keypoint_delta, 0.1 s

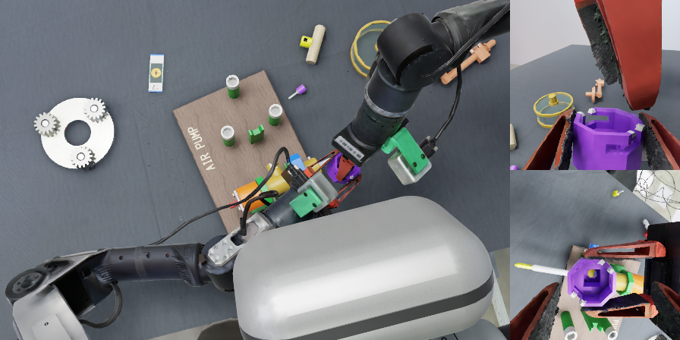R 144 802 159, -13 92 -37, -70 -36 -62, 61. L 137 844 154, 77 9 64, 63 8 -77, 43. Camera 1037, 0 98 17, 100 0 0

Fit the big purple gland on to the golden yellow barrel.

R501488505502502507495500502 L500500500473496533527503467
